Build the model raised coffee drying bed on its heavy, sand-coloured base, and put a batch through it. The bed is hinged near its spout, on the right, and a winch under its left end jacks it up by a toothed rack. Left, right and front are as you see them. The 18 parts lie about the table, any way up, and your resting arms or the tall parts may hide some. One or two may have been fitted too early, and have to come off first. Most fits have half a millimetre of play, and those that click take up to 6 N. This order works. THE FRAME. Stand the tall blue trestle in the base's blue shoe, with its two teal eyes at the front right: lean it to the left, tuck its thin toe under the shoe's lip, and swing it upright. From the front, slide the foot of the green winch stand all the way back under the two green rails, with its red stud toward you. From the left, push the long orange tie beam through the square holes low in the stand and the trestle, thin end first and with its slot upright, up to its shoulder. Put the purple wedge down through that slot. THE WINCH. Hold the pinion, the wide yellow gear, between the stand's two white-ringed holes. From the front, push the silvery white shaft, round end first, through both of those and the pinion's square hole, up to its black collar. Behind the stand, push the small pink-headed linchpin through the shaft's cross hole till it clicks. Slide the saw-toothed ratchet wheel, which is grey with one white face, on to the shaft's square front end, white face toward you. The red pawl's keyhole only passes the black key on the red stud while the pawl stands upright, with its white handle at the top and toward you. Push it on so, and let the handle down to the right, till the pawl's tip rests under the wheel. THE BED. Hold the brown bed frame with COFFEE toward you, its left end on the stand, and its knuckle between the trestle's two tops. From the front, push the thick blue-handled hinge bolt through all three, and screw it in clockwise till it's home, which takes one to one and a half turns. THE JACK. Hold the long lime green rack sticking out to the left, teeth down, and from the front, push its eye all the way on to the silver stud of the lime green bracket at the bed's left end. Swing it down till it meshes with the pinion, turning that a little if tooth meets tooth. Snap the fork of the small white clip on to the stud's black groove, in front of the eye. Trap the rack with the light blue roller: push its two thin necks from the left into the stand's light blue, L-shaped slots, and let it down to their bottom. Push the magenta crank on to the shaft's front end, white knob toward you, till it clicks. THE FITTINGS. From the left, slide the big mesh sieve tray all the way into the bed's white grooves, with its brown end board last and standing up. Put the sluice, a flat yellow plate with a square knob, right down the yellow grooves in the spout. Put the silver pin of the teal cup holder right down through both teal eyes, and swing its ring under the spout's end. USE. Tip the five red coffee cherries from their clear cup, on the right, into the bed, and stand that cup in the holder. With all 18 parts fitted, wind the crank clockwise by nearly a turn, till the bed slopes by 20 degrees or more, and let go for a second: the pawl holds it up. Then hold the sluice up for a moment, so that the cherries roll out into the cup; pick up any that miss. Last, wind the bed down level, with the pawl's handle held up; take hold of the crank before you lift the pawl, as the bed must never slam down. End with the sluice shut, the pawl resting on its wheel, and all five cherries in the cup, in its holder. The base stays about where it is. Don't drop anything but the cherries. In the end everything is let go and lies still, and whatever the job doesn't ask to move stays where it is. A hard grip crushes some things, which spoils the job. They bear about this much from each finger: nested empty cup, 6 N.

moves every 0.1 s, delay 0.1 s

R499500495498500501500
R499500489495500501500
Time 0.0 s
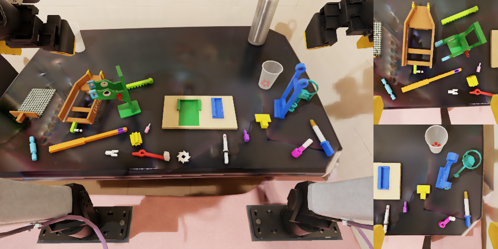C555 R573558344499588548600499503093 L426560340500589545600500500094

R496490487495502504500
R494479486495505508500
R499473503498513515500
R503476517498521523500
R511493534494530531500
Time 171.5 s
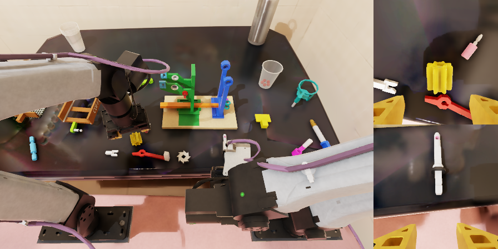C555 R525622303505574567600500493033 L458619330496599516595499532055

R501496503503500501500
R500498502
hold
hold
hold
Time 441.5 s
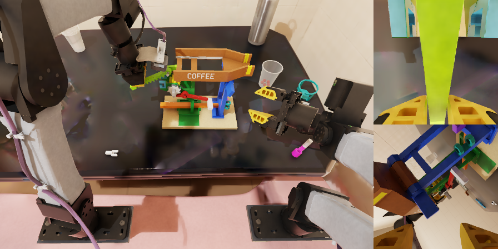C555 R541595339424523561477578441039 L466605364529596499501498400014

L528506503506504463490
L529504503506503463490
L528501503506503463490
L530499503506503462490
L531498502505503460490
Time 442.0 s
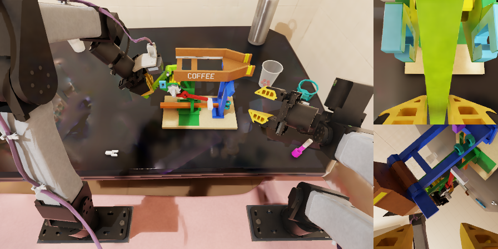C555 R541595339424523561477578441039 L473611364565576501501501400014

L532498502504503459490
L532495503504502458490
L530496500502502463490
L526497496499502468490
L519499494497501477490
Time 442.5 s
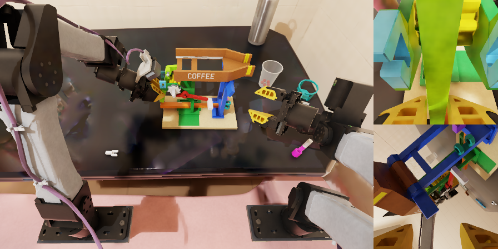C555 R541595339424523561477578441039 L481615364590544502501502400014

L514500491496501484490
L510500491496501490490
L508500492496502493490
L507500492496502495490
L506500491496502496490
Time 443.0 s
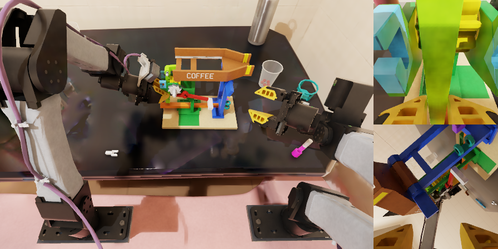C555 R541595339424523561477578441039 L483615364594533502502501400014

L506500491497502496490
L506500491497502496490
L506500492497502497490
L505500492497501497490
L505500492497501498490
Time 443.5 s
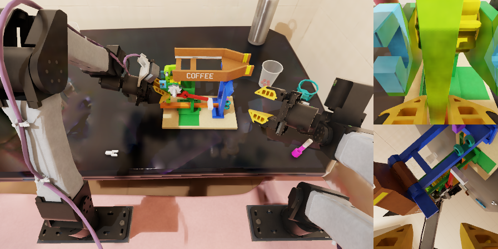C555 R541595339424523561477578441039 L484615364595532502502501400014

L505500492497502498490
L505500493498502499490
L505500493498502499490
L503501492497502500490
L502503491496502502490
L499503491496502504490
L497503492497501506490
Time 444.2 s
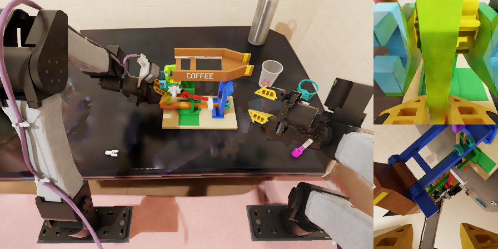C555 R541595339424523561477578441039 L484615363595531501501499400014

L494503496498501509490
L491504499500501511490
L490501502501500511490
L490498504502500509490
L492496503502499507490
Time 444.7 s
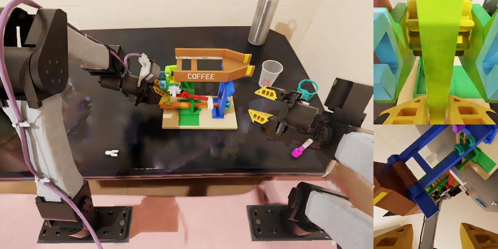C555 R541595339424523561477578441039 L483615363593536499500498400014

L493495503502499506490
L493495502502499505490
L493495503502499505490
L493495503502499505490
L493495503502499505490
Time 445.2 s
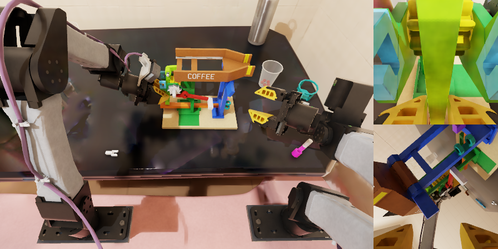C555 R541595339424523561477578441039 L483615363593536499500498400014

L493495503502499505490
L495495502502499504490
L496495502502499503490
L497496501
L498496501
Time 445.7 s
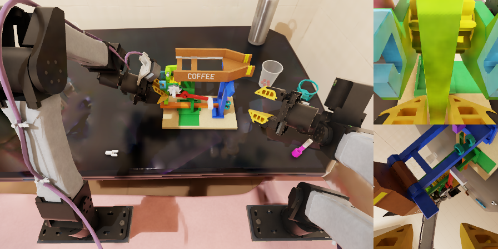C555 R541595339424523561477578441039 L482615363591541499500498400014

L499496501
L500496500
L500496500
L501496500
L501497500
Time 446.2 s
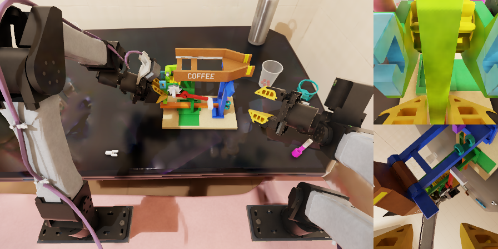C555 R541595339424523561477578441039 L482615363591542500500499400014

L501498500
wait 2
L500499498500501499490
L499500497499502499490
L498500499500502499490
L498499502
L499503502
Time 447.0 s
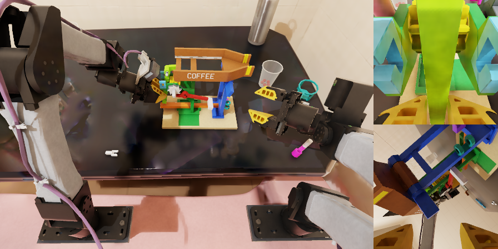C555 R541595339424523561477578441039 L481614363591542500500500400014

L500508499
L500510498
L500509498497501499490
L500509498497500499490
L500509498497500499490
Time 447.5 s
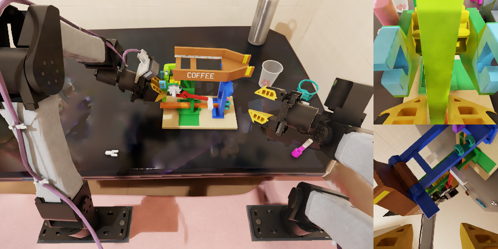C555 R541595339424523561477578441039 L481613364591542500499502400014

L503507500498500496490
L505505501499501493490
L507505501499501491490
L508508500498501490490
L508511499497500490490
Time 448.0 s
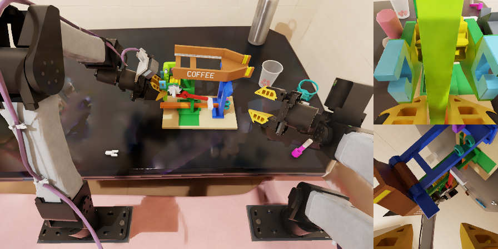C555 R541595339424523561477578441039 L482611364593537500499504400014

L508513498496500490490
L509513497496501491490
L509512498496501491490
L508513497496501492490
L507514496496501493490
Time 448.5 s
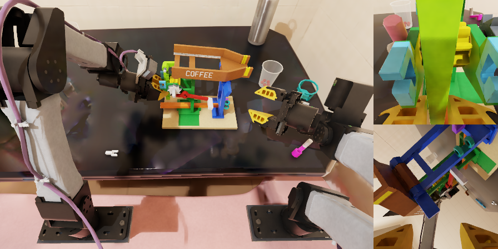C555 R541595339424523561477578441040 L484612365596528501500504400014

L507514496495501494490
L507514495495501495490
L506514495495501497490
L506514495495501498490
L506514495496502498490
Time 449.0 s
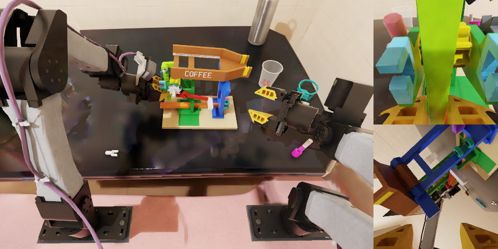C555 R541595339424523561477578441040 L484612365597524501500503400014

L505514495496502499490
L505514495496502499490
L504512496497501499490
L503506497
L501502499
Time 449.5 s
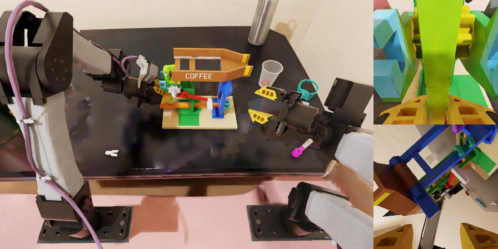C555 R541595339424523561477578441040 L485615363597523499499500400014

hold
hold
hold
L500501500499500500525
L500501500499500500525
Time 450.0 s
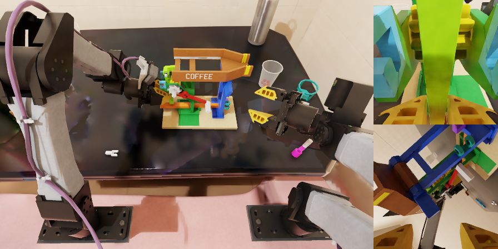C555 R541595339424523561477578441040 L485615363598522499499500400018

L500501500499500500520
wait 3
L498500498
L497500496
L494499496
L492499496
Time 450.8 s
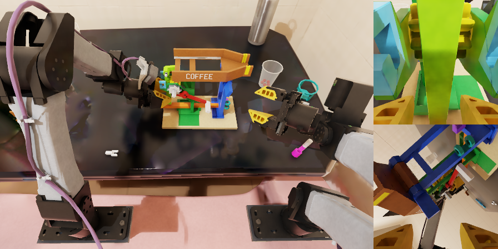C555 R541595339424523561477578441040 L485616363598522498499499400037

L490498496
L488496497500501500500
L484494498
L481492497
L479491495
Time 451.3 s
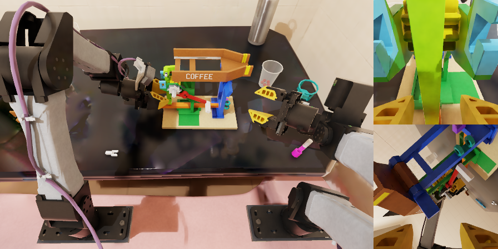C555 R541595339424523561477578441040 L482615362597522497497499400037

L477491495499500500500
L477490497496500501500
L476489498494500502500
L477489496488498505496
L477491492483497507500
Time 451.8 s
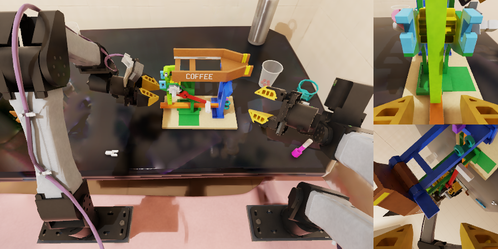C555 R541595339424523561477578441040 L474612364598521499499497400037

L478494487476496510500
L479494485471496513500
L479494483465493515500
L478493481461491517500
L475491477455486520500
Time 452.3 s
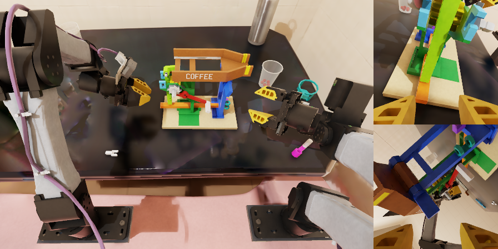C555 R541595339424523561477578441040 L468613361595530498509464407035

L472492471449482523500
L470494466444477525500
L469497465443473526500
L468499463443469526500
L468501464444466526500
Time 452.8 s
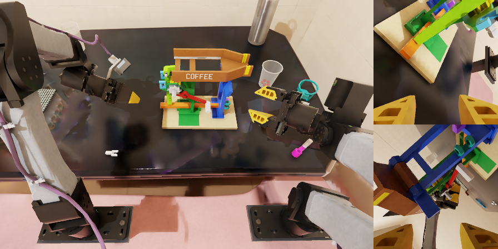C555 R541595339424523561477578441040 L459612351587550498542424451035

L467502465447462526500
L466503465449460527500
L465504466452457527500
L464505468455456527500
L463506468457453527500
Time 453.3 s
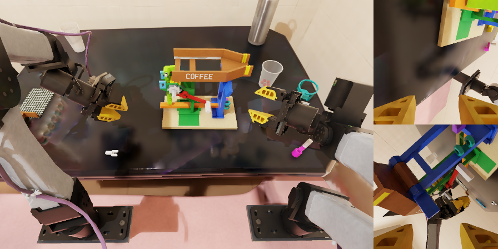C555 R541595339424523561477578441040 L450612339572569498567431528035

L463507468459451527500
L463507469463449527500
L463507469466449527500
L465508472471451525500
L467509474475453524500
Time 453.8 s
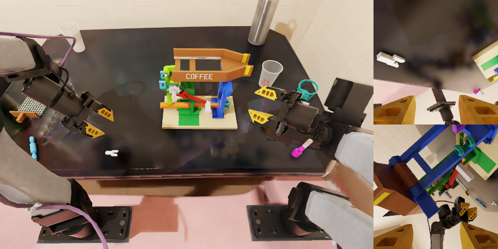C555 R541595339424523561477578441040 L441614329554584499542473586035

L470511478480458522500
L473511481484463520500
L478515487490472517500
L483518490495480515500
L489518490496488512500
